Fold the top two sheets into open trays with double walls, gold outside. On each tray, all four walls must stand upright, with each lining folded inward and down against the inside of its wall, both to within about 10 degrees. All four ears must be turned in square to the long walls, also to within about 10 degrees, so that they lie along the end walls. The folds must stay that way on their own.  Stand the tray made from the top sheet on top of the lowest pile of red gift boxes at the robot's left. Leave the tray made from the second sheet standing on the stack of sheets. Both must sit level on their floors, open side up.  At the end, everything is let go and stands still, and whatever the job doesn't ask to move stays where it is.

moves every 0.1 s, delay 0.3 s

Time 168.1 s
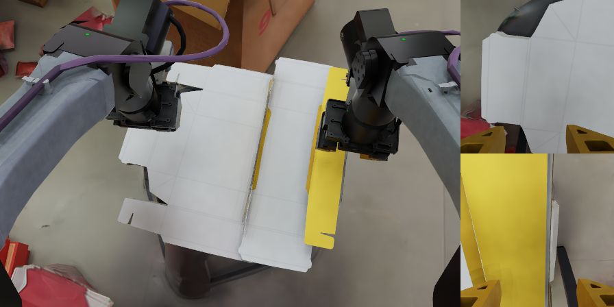C570 R545660309500600499598500480045 L471652320501598522599501489035

R499522503
R499521503
R499520502
R499520501
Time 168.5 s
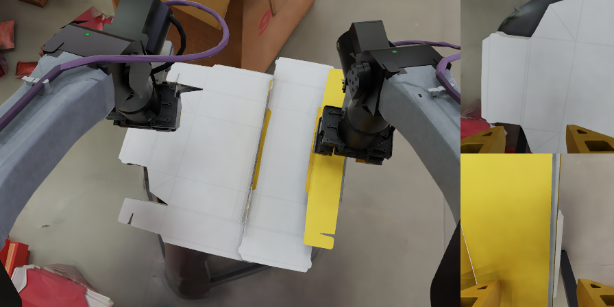C570 R545665310500600500598500480045 L471652320501598522599501489035

R499520500
R499520500
R500517500
R500515499
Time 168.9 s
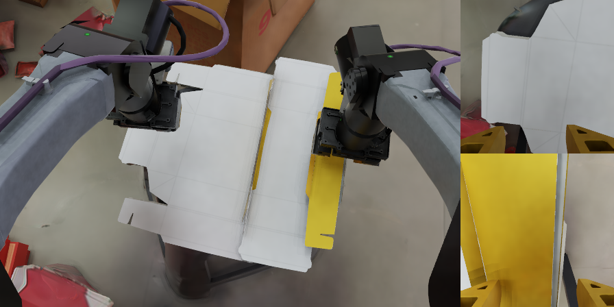C570 R545667310500600500598500480045 L471652320501598522599501489035

R500513499
R500512498
R500512498
R500512498
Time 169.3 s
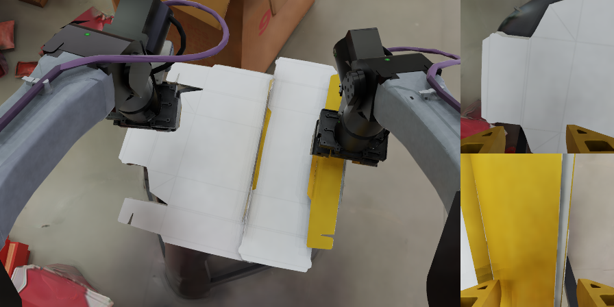C570 R545669310500600501598500480045 L471652320501598522599501489035

R500510498
R500506498
R500502499
hold
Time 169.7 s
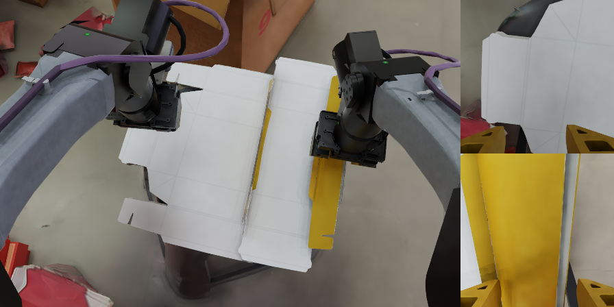C570 R545671310500600500598500480045 L471652320501598522599501489035

R497500500499500500489
R494500501499500500489
R492499501499500500480
R491498502500500500485
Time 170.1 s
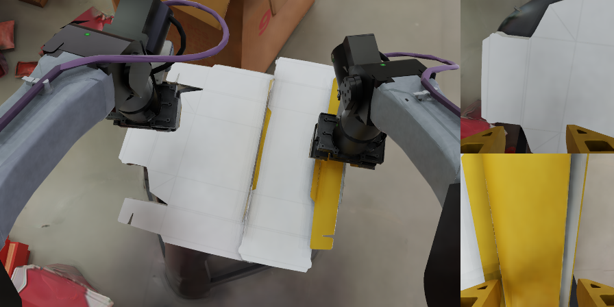C570 R545672310500600500598500480040 L471652320501598522599501489035

R493495503501500500481
R494495504501500500488
R495495504501500500485
R497495504501500500491
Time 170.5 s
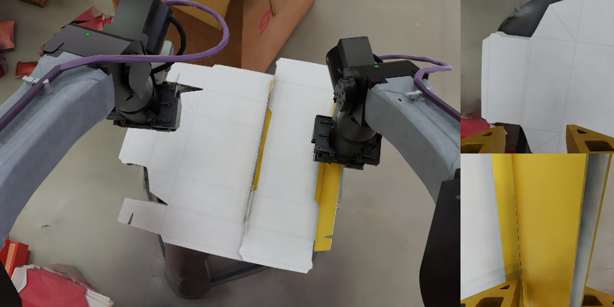C570 R544673310500600499598499480015 L471652320501598522599501489035

R498495504
R499494504
R498494504
R499495503
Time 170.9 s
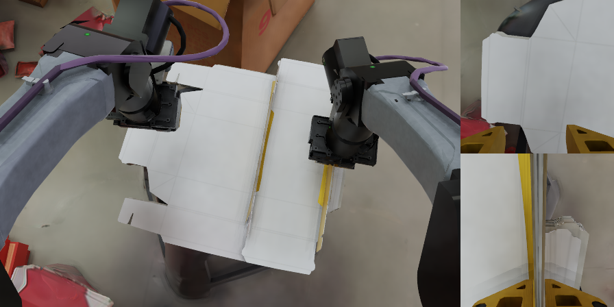C570 R543673309500600498598500480003 L471652320501598522599501489035

R499496501
R501498499
R501499498
R501499498
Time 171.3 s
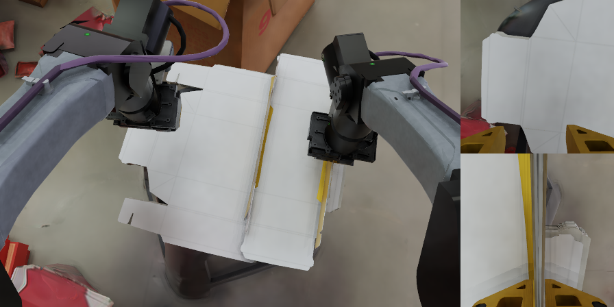C570 R542672311499600500598501480003 L471652320501598522599501489035

hold
hold
hold
hold
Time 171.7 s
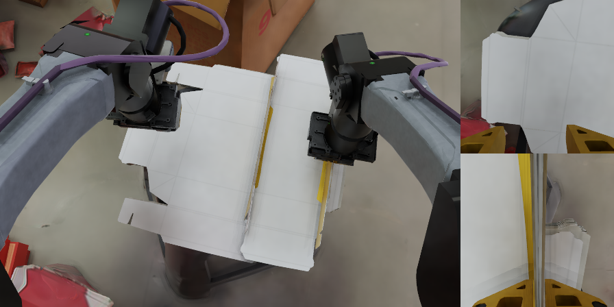C570 R542672310500600499598500480003 L471652320501598522599501489035

R500494501
R501488501500499500497
R500487503500495500497
R500489504501491500497
R499493505500484500497
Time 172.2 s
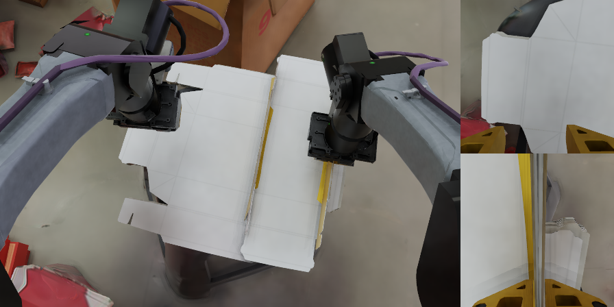C570 R542671310500600499598500480003 L471652320501598522599501489035

R499496506500479500497
R498498509500475500497
R497502508499472499497
R496503507499471499497
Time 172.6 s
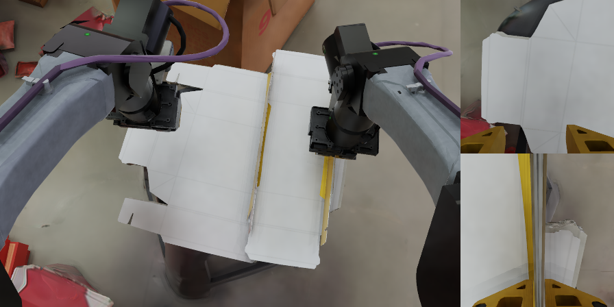C570 R542668313499600500599501489003 L471652320501598522599501489035

R495503507499470499497
R494502507499470499497
R494502508499470499497
R493502507499471499497
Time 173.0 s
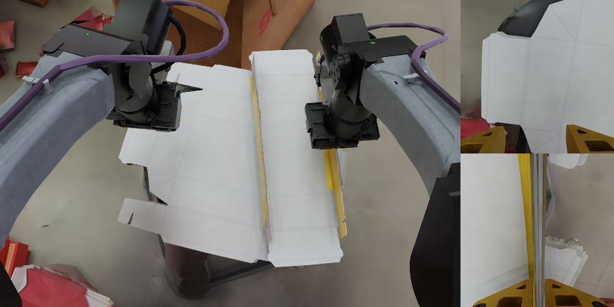C570 R541668316499600500599501513003 L471652320501598522599501489035

R493502506499471499497
R492502506499471499497
R491503506499470499497
R491503505499470499497
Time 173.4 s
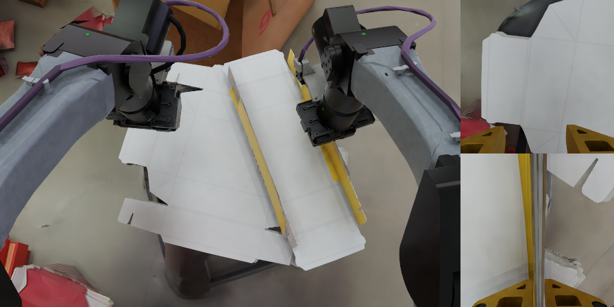C570 R538667319499600500592500538003 L471652320501598522599501489035

R490503504498470499497
R490503504498471499497
R489503504499471499497
R489503502499471499497
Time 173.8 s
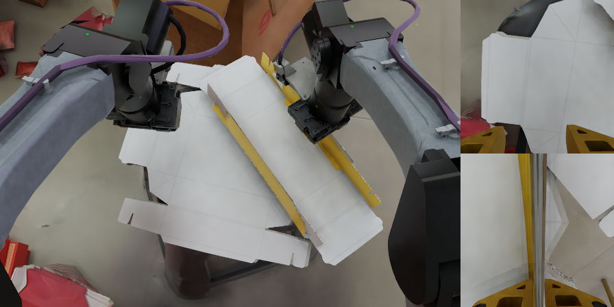C570 R535667322499600500580500561003 L471652320501598522599501489035

R488503501498470499497
R487503502498470499497
R487504501499471499497
R488504499498471499497
